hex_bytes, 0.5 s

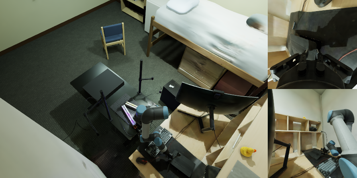R 387 1803 316, 53 73 -43, -70 66 27, 29. Camera 1871, 0 83 56, 100 0 0

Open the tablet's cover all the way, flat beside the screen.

70873376480D800612A7B
